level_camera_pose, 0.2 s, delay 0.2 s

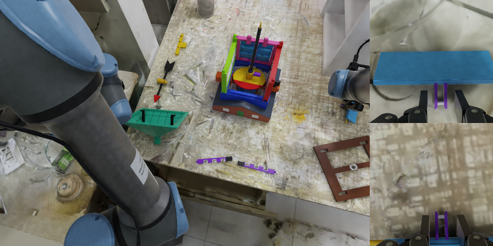R 490 858 421, -12 99 5, 42 0 91, 27. L -423 785 398, -44 90 -4, -6 1 100, 27. Camera 885, -12 91 40, 99 13 0
R622715355488599505542500591027 L394696349456590496494501600027

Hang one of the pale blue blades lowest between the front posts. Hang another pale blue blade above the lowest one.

R622716355488599505542500591027 L394697349456590496494501600027
